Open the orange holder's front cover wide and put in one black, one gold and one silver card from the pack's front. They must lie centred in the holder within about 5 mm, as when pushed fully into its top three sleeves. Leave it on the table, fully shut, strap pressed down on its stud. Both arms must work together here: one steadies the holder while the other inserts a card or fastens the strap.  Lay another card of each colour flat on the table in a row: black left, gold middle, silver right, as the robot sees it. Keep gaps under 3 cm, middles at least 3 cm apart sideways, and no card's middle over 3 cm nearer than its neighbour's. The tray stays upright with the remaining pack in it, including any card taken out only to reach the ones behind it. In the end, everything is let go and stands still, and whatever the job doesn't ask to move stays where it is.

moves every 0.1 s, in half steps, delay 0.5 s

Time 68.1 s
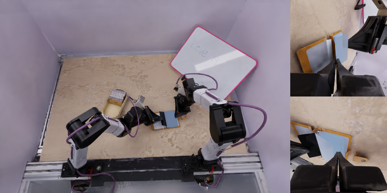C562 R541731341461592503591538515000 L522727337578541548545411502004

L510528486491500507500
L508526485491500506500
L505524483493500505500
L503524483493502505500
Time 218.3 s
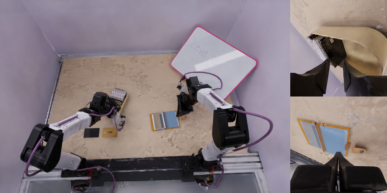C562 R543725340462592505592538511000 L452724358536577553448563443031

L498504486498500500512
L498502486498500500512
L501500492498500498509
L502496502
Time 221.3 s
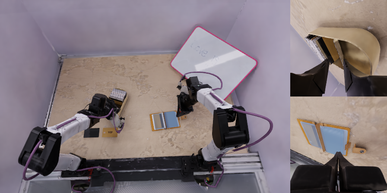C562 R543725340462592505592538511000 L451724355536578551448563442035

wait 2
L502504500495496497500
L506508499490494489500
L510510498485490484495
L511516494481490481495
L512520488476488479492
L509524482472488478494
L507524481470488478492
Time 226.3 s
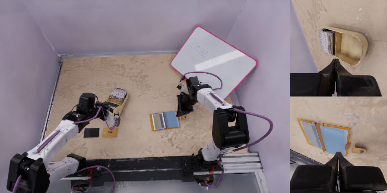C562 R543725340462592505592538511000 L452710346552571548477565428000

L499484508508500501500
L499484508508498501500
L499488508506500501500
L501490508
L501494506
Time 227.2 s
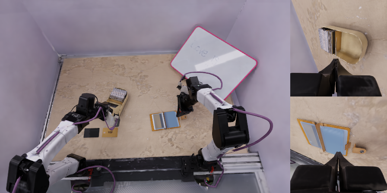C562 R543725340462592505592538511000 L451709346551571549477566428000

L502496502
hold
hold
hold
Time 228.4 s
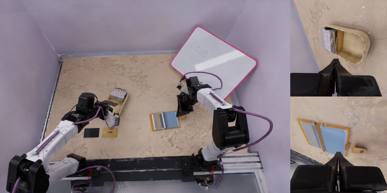C562 R543725340462592505592538511000 L451706347552569551479568429000

L546516470448462466500
L544512473450462465500
L545512475450462465500
L547512476450462465500
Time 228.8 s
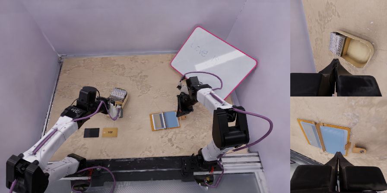C562 R543725340462592505592538511000 L457699348555567549495562422000

L549510476452464465500
L551506480452464465500
L554504481454466463500
L556502483456466463500
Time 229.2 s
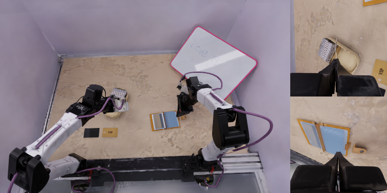C562 R543725340462592505592538511000 L465700345559568544518542411000

L556502481455466461500
L558500481457466460500
L558500481457466460500
L558502481457468460500
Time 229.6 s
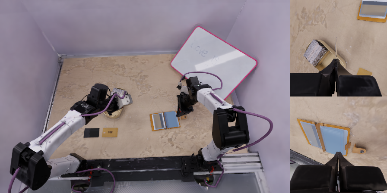C562 R543725340462592505592538511000 L471701343561568541538520410000

L557508479455468461500
L555514475453468461500
L552520471452468463500
R492508499 L552524469452468463500
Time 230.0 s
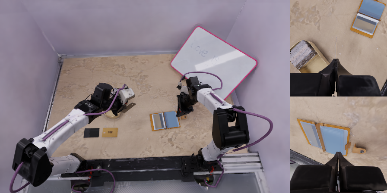C562 R543725340462592505592538511000 L477701342564566540552500415000

R486514498500498500500 L550524470452468463500
R481522497500496500500 L550526472454468463500
R477528498 L549526474454468465500
R484532499 L549528480454466465500
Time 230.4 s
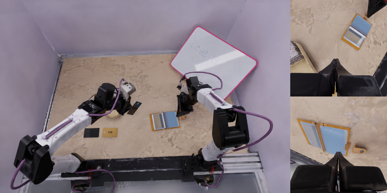C562 R543725340462592505592538511000 L485700340570560540564475427000

R490532500 L550528484454466465500
R496530503 L549534490456464466500
R498530500 L545538493456462466500
R498524500 L544540499458462466500
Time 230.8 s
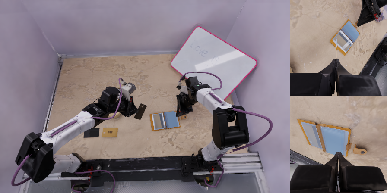C562 R543726340462592505592538512000 L491702337573556539567454441000

R498518500 L543540501458462464500
R498512500 L543540505460462464500
R498510500 L544540507460462464500
R498510498 L546540507469468469500
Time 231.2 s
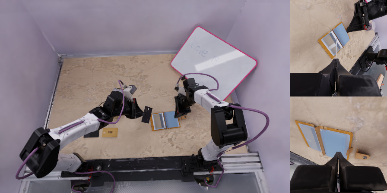C562 R541729340461592504592538513000 L499705334576553538565434462000

R498510498 L544536509476474475500
R497510496 L538532508485480480500
R498508498 L530526509490484485500
R500508498 L520512509494488489500
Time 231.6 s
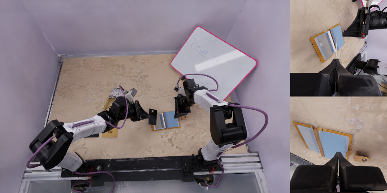C562 R541731340461592504592538513000 L506712334577550540559420486000

R502508498 L515508508496490490500
R502508498 L515506508499492492500
R502508498 L517510507499494494500
R502508498 L517514505
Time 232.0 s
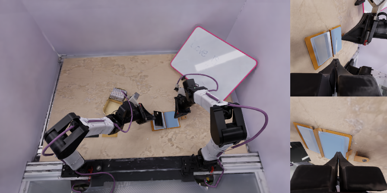C562 R541731340461592505592538513000 L512719334577548542552414502000

R502508498 L517510507
R500508498 L517508507
R502508498 L515506508
R502508498 L511504504
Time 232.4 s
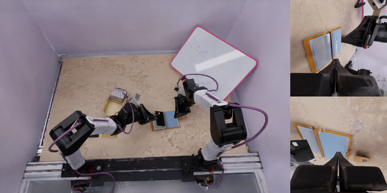C562 R541731340461592505592538512000 L514721335577546544549413505000

R502508498 L507502505
R502508498 L505500503
R502508498 L505500503
R502508498 L505500503
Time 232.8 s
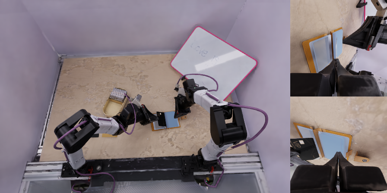C562 R541731340461592505592538512000 L517723335577546544549413506000

R502508498 L504502501
R502508498 L502502502
R502508498
R502508498
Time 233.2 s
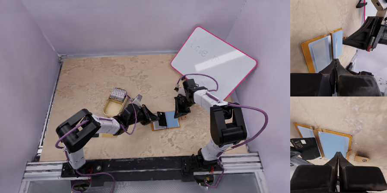C562 R541731340461592505592538512000 L517724336577546544549413506000

R502508498
R502508498
R502508498
R502508498
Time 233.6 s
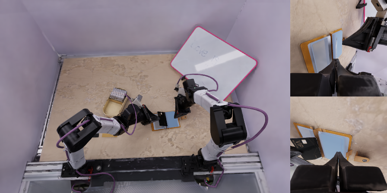C562 R541731340461592505592538512000 L518724336577545545548412506000

R502508498 L504506497502500502500
R502508498 L508510497503498504500
R502508498 L510510496
R502508498 L506510499
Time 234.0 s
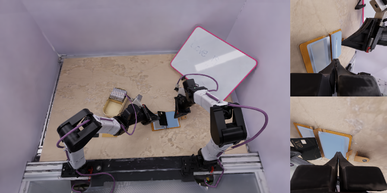C562 R541731340461592505592538512000 L518723336577545545547412506000

R502508498 L503506504
R502508498 L501504506
R502508498 L503504506
R502508498 L503502504
R502508498
R502508498
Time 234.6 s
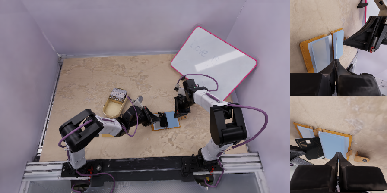C562 R541731340461592505592538512000 L519726335576546546549413506000

R502508498
R502508498
R502508498
R502508498
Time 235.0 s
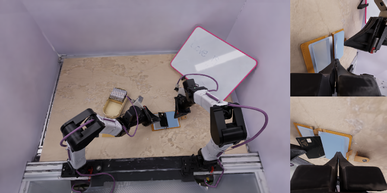C562 R541731340461592505592538512000 L519726335576545546548413506000

R502508498
R502508498 L498506500502500500514
R502508498 L498510500502500500506
R502508498 L498514500
R502508498 L496516499
R502508498 L496514499
R502508498 L495514497
R502508498 L493518497
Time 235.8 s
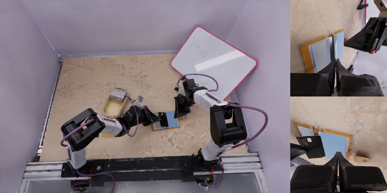C562 R541731340461592505592538512000 L519727336576545547548413506006

R502508498 L493522495
R502508498 L499520496
R502508498 L505518495
R502508498 L512516496
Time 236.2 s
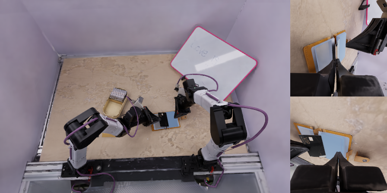C562 R541731340461592505592538512000 L520729336576544547547412506003

R502508498 L518514497497500505500
R502508498 L520514497497500505500
R502508498 L516514497495500507500
R502508498 L512514498495500507500
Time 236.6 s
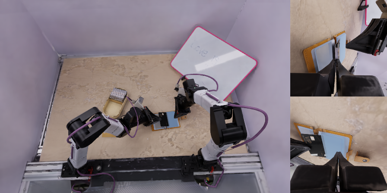C562 R541731340461592505592538512000 L520729337577543548546411505003

R504508497 L510516496495500507500
R504508497 L510516496495500505500
R504508497 L510514496495500505500
R504508497 L506514497495500505500
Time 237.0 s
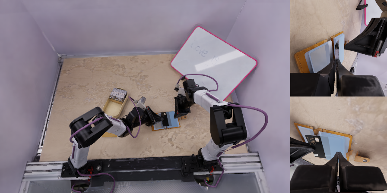C562 R541731340461592505592538512000 L524729337577542548546411504003

R504508497 L501514496495500505500
R504508497 L497514494495500505500
R504508497 L497514494495500505500
R504508497 L497514494495500505500
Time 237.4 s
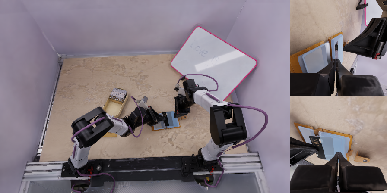C562 R541731340461592505592538512000 L526729337577542548546411504003

R504508497 L497512494495500505500
R504508497 L497512494495500505500
R504508497 L495512495497500505500
R504508497 L495512495
R504508497 L495510495
R504508497 L495510497
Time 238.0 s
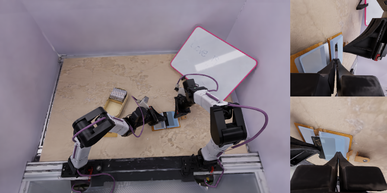C562 R541731340461592505592538512000 L527730337577542548546411504003

R504508497 L495510497
R504508497 L495508497
R504508497 L495508497
R504508497 L495508497
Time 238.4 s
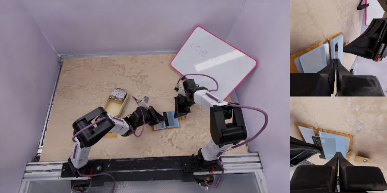C562 R541731340461592505592539512000 L527730337576543548547412505004

R504508497 L497506496
R504508497 L497506496
R504508497 L497506496
R504508497 L497506496
R504508497 L497504496
R504508497 L498504498
R504508497 L498504498
R504508497 L498504498
R504508497 L498504498
R504508497 L498504498
R504508497 L495504497500502502508
R504508497 L493504497500500502508
R504508497 L494500499500500500506
R504508497 L494494501
R506508497 L488492500
R504508497 L482492499
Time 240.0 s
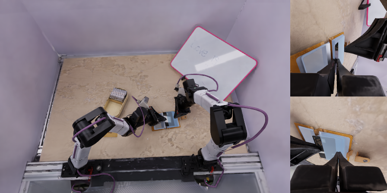C562 R541731340461592505591539512000 L527731337576545547548413506006

R504506497 L476490500
R504506497 L470490501
R504506497 L470472501
R504506497 L474456500
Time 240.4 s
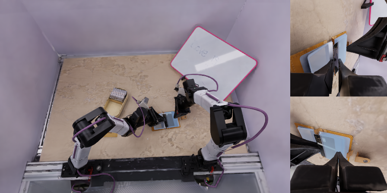C562 R540731340460592505591539512000 L526732336576546547549413506011

R504506497 L479458505534518521529
R504506497 L486460512571538537529
R504506497 L493466517602556555520
R504506497 L493484517616564567500
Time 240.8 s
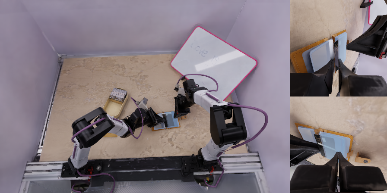C562 R540731340460591505591539512000 L525731335576545547548413505011

R504506497 L493486519625566571500
R504506497 L493486519631566574500
R506506497 L490484526633566574500
R506506497 L489482532635564574500
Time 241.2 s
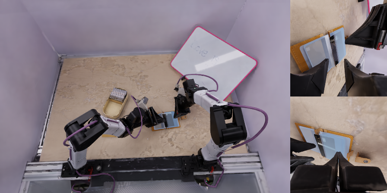C562 R540731340460591505591539512000 L523728333576546545557419487039

R504506497 L493476533595556550500
R506506497 L501468532555548526500
R506506497 L510464527519542505500
R504506497 L513466520498542498500
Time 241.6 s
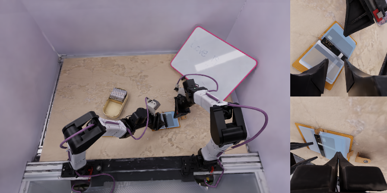C562 R540731340460591505591539512000 L523729332578546542561462430039

R504506497 L515468516487542494500
R506506497 L522468509482544491500
R506506497 L527474504488534488500
R506506497 L528480500494524485500
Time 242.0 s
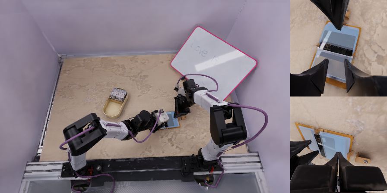C562 R540731340460591505591539512000 L523730332578550537538509408039

R506506497 L525484502498514486500
R506506497 L521490507500508486500
R506506497 L520490511500504488500
R506506497 L516490514500502490500
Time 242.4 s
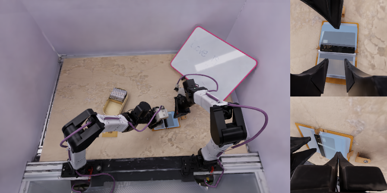C562 R540731340460591505591539512000 L522730333581555520522504402039

R506506497 L517490516501500492500
R506506497 L521490517501500492500
R506506497 L525490518501500492500
R506506497 L529490518501498494500
